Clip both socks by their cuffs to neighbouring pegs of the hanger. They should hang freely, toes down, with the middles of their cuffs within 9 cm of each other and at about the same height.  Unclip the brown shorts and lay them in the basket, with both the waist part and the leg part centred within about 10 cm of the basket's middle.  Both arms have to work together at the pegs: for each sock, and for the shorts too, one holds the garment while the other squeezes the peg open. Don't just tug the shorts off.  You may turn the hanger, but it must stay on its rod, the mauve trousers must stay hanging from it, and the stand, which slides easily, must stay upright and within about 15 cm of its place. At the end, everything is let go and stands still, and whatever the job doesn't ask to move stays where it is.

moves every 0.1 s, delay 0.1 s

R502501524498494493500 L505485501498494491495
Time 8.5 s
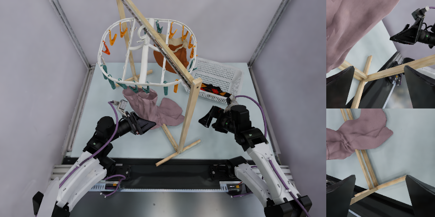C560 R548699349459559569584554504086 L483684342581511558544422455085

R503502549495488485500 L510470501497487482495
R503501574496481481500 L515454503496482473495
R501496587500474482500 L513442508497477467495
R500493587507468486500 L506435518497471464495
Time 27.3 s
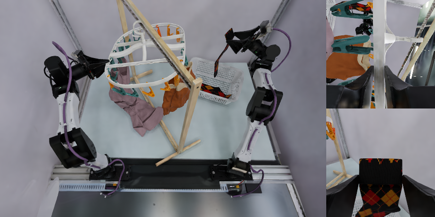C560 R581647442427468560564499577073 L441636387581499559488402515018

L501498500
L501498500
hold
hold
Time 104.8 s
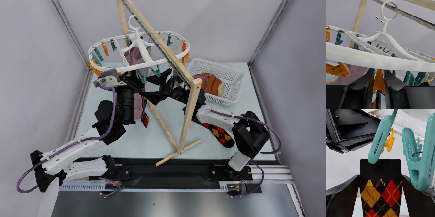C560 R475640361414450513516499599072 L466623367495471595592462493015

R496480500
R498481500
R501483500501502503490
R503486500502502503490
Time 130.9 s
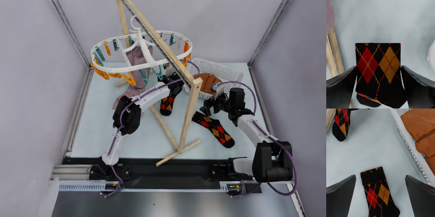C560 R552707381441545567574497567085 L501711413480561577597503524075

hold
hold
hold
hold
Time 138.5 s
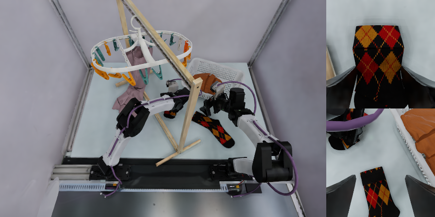C560 R552707381441545567574497567085 L504735397479569569597508522074

L502470505509498496490
L502470505509498496490
L503470506509498496490
L503472505509498496490
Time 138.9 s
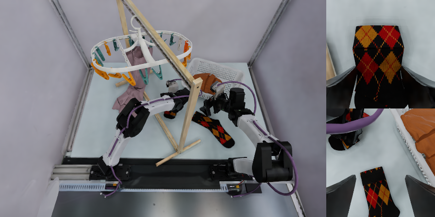C560 R552707381441545567574497567085 L504734397479568570597507523074

L503479504507499497490
L502490503504500498490
hold
L500506500
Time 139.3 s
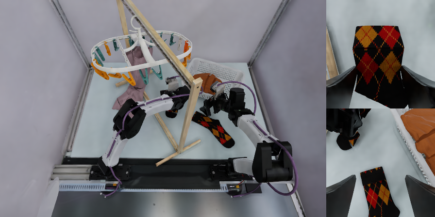C560 R552707381441545567574497567085 L505726399480563575597501524074

L499506500
L499505500
L499505500
L499505500
L499505500
L499505500
L499505500
L500505499
L499486495499510501490
L497468491500519501490
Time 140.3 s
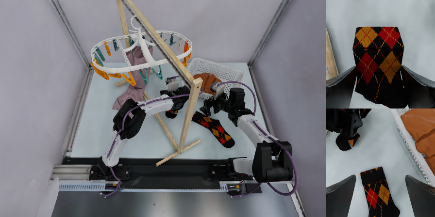C560 R552707381441545567574497567085 L505726399481563575597502524074

L494454487500528500490
L498434489502533496490
R487494511504494504500 L500431493503535493490
R473487521507488509500 L500441492502536494490
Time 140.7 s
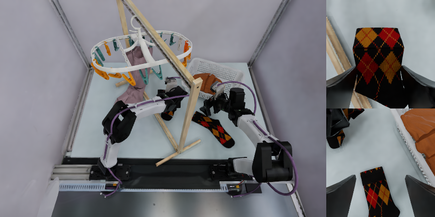C560 R552707381441544567574497567085 L501718393496566575600506501074

R460481529511481513500 L499459488501537496490
R451473534514476517500 L500470484501537498490
R444467532517472519500 L504479487501528498490
R441465530518470520500 L509481493502519497490
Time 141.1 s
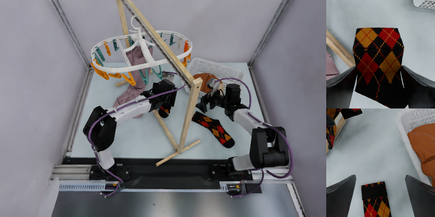C560 R543707388428535560565501576085 L497708390519566572596503472074

R438470524517470519500 L512483498503512496490
R438475519515470519500 L510488500502507496490
R445481511512474516500 L508488501502505495490
R453485507510478514500 L507487501502503495490
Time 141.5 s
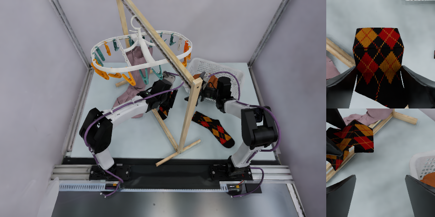C560 R526703397411515543543501590085 L498706389527567570592503461074

R471486502508485509500 L505488502502502495490
R483485500506490506500 L503489502502501496490
R492487499504495504500 L501491502502500497490
R494491499503496502500 L500494501
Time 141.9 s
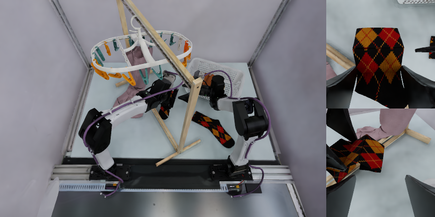C560 R518701398405505531531499595085 L500704389531565569591500459074

R495495500502497501500
R496497500
R496498500 L499502500
R497500500 L499502500
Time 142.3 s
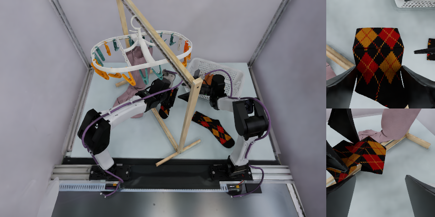C560 R518699398404503529529497596085 L500703389532564570591500459074

R498503499 L499502500
R499503500 L499502500
L499502500
L499502500
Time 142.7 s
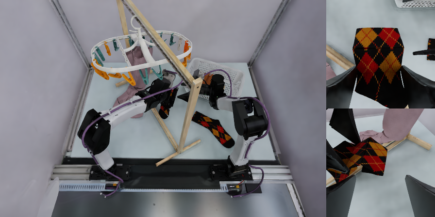C560 R517699398404502528528497596085 L500703389532564570591500459074

L500502500
L500502500
R498507499 L499502500
R495514499 L500502500
R495514499 L499502500
R493512501
R492507503
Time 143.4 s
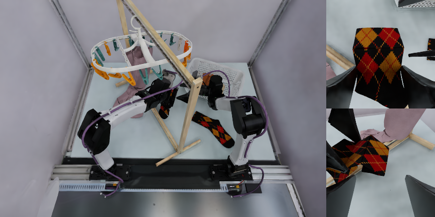C560 R515701397404503526526497596085 L500703389532564570591500459074

R491504505
R493502506
R494500508501503501500
R495498509501504501500
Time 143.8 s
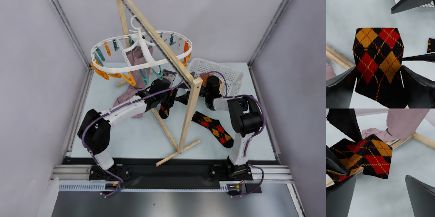C560 R512703397403503525525498597085 L500703389532564570591500459074

R493498509501503501500
R492499508501503500500
R495498507
R499499506501503500500
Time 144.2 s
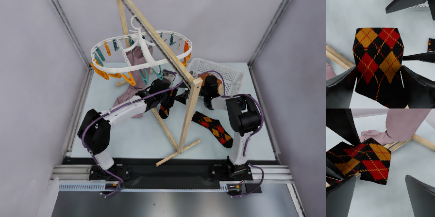C560 R510703398403503526525498597085 L500703390532564570591500459074

R501500505
R501500504 L501502499
R501499504 L501502499
R501499504
R501499503
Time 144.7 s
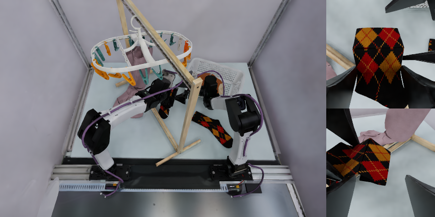C560 R509703399404503526526498596085 L500703390531563571591500459074

R501499503
hold
hold
hold
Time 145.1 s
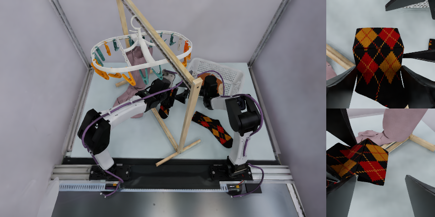C560 R510703400404503528528497596085 L500703390531563571591500459074

hold
R498499502
R497499505
R498499509
R499499511
R500500513
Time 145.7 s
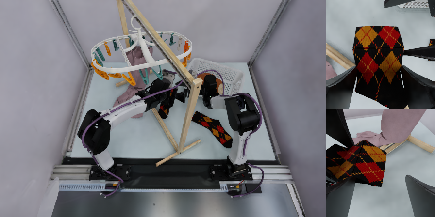C560 R509703402404502528528496596085 L500703390531563571592500460074

R501502514
R504507515
R506510516 L502501499
R508513518 L502501498
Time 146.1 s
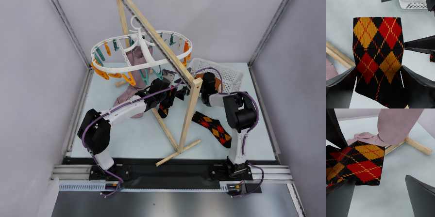C560 R508703406404501527527496596085 L499703390530563572592501461074

R511514521 L502500498
R514511522
R515509521
R512506513
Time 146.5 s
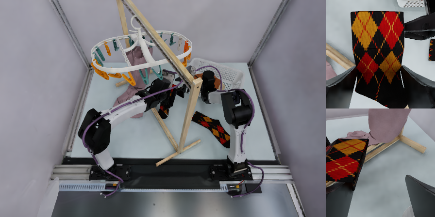C560 R509706413404501529529495596085 L499703390531564570591500460074

R511503510497498499500
R511503509497499499500
R512502511497499499500
R512504510497500499500
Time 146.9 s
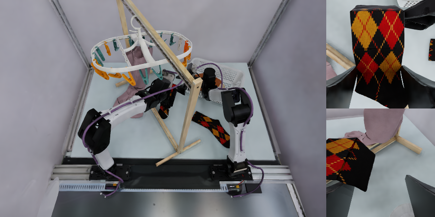C560 R511705417404501527527495596085 L499703390531564570592500460074

R511504508496500499500
R510504506496500499500
R509503505496499499500
R509503506497499499500
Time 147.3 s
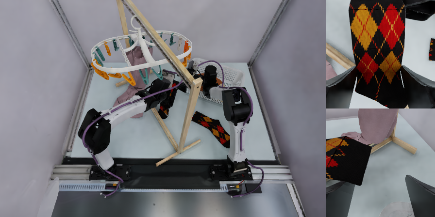C560 R513704420404500529529495596085 L499703390531564570592500460074

R509504505496499498500
R508506502496499498500
R506507499496499499500
R506507497497499499500
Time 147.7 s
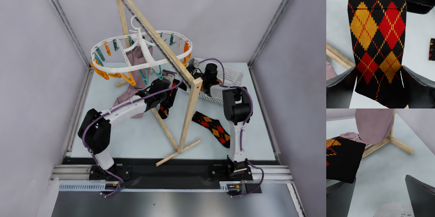C560 R513703422404501529529495596085 L499703390531564570592500460074

R506507497497499499500
R506507498497499499500
R505507498497499499500
R504506498
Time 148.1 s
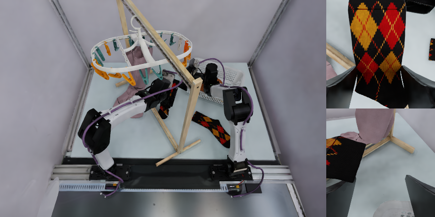C560 R514704422404501529529497596085 L499704390531564570592500460074

R501504498
R500503498
R499502499
R499502499
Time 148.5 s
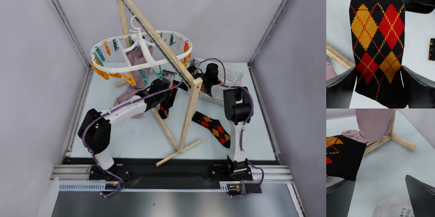C560 R515705422404502528528498596085 L499704390531564570592500460074

hold
R512499494
R524497488
R535494481
R541481476
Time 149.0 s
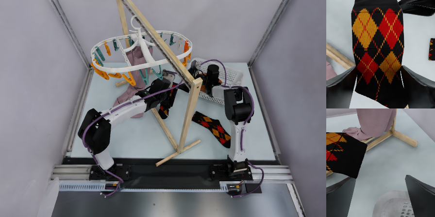C560 R518709420404504528528502596085 L499704390531564570592500460074

R535466477507499501500
R533462474506501498500
R532464473504502495500
R525471474502502495500
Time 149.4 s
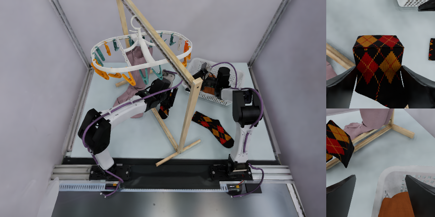C560 R531706414405505530531501595085 L499704390531564570592500460074

R520477478500504491500 L504502501500492500490
R515487480497505487500 L508505502499484500490
R508496483496504489500 L511507504500477501490
R505496489497503491500 L511510509500471501490
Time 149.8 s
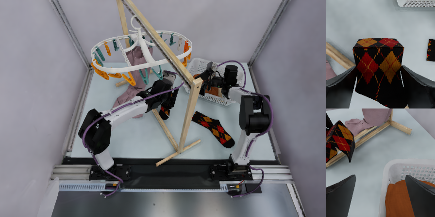C560 R537700409406512533533499594085 L502703388528564572593499464074

R503492496500502495500 L506518514500468502490
R502489499502502497500 L500522516500465502490
R501485501504502498500 L495523518500466503490
R500483502505501499500 L493521518500470503490
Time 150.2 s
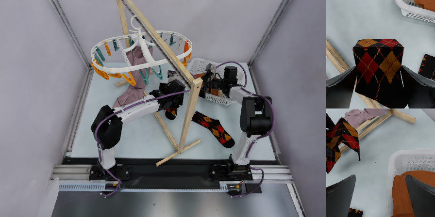C560 R538703406408518534535502594085 L508705391511564576599498487074

R500483502505501499500 L491519517500474503490
R500484502504501499500 L489516513500479504490
R500490502 L489515510500483504490
R500497501 L489515509500486505490
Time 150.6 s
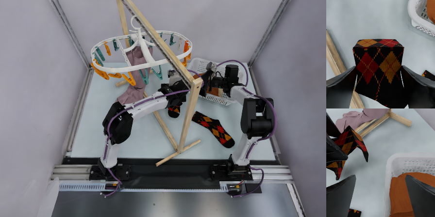C560 R539699407408518536536498593085 L508708395496564577600498507074

R500503500 L490516509500487505490
R500505499 L491517510501487505490
R500504499 L490517510501487505490
R500504499 L490516509501489506490
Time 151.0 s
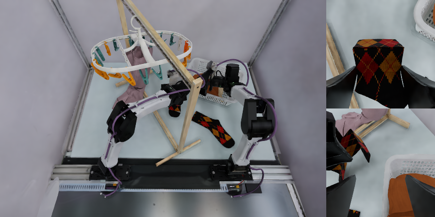C560 R539698407409518536536497593085 L508710396490564576599497516074

R500504499 L490512507501491505490
R500504499 L490510506501493505490
R500504499 L490508505501494505490
R500504499 L491508505501495506490
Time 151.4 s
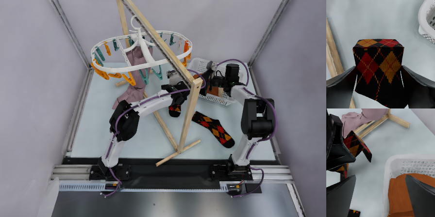C560 R539698407409518536536497593085 L508712397486565575598497520074

R499504499 L491508505501495506490
R500504499 L492508504500496505490
R500503500 L493507502500497504490
R500503500 L495503501
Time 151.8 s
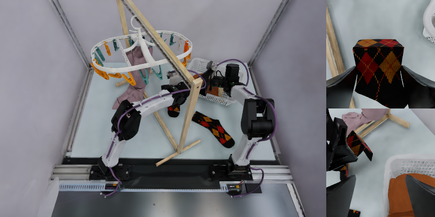C560 R539698407409518536536497593085 L507714398482564575597501523074

R499503499 L498499501
R500503499 L499498502
R500503500 L500498501
R500503500
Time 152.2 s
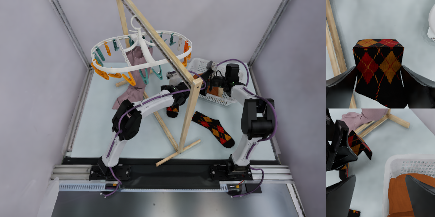C560 R539698407409518536536497593085 L506714398479563575597503524074

R500503499
R500503500
R500503500
R500503499
R500503500
R500502499
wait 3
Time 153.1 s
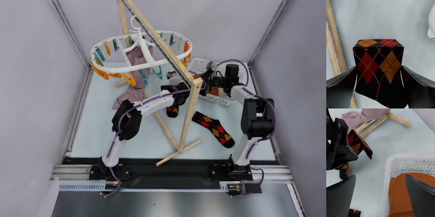C560 R539699407409518536536498593085 L506714398479563575597503524074

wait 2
L498507513
L494514525500499499490
L493515526
L491523532
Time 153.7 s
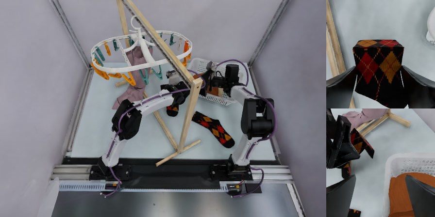C560 R539699407409518536536498593085 L505714401479562576597501525074

L493528532
L498527527
L501527522498502500490
L503523511498503500490
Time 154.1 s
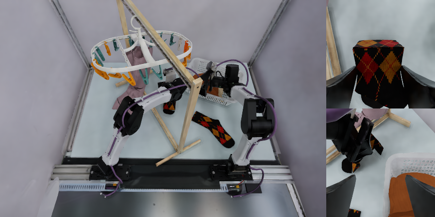C560 R539699407409518536536498593085 L501720409477562575596502528074

L506520503499503499490
L507517494498503499490
L507517488497502499490
L507517479494502499490
